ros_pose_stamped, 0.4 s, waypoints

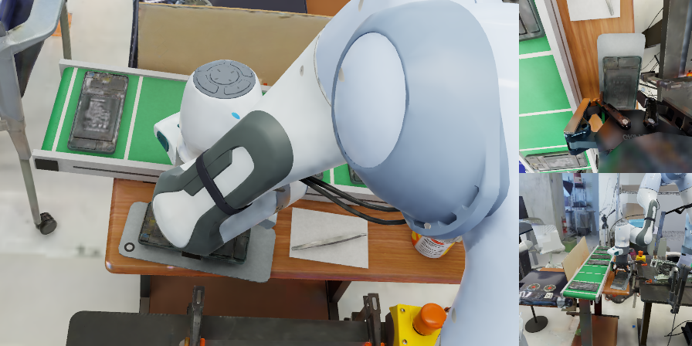R 466 120 28, -2 1 -100, -97 23 2, 75. Camera 1 200 893, 54 -18 -82, -9 -98 15
pose: {position: {x: 0.4659, y: 0.1195, z: 0.0276}, orientation: {x: 0.621, y: -0.784, z: -0.010, w: 0.004}}
gripper: {position: 0.0749}

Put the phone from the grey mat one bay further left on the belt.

pose: {position: {x: 0.5181, y: 0.1282, z: 0.0843}, orientation: {x: 0.453, y: -0.892, z: 0.001, w: 0.001}}
gripper: {position: 0.0620}
